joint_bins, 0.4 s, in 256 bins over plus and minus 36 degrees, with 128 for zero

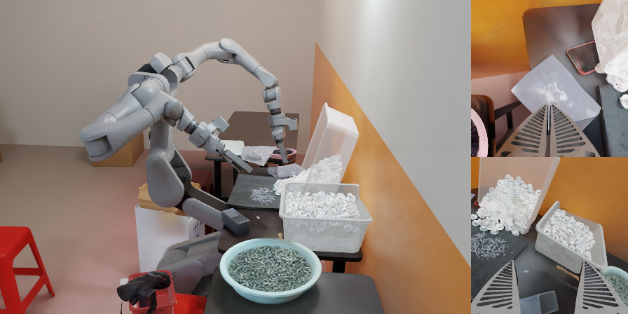R joints -137 -62 64 -168 114 -62 -55, 365 -244 215, 76 6 -65, 35 -87 33, 119. L joints -40 56 152 -96 -127 41 11, 524 320 46, 22 -13 -97, -18 -98 9, 3. Camera 492 -1764 819, -10 93 -34, 99 10 0

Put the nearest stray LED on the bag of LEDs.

128 128 128 128 128 128 128 252 131 128 128 127 130 124 128 38
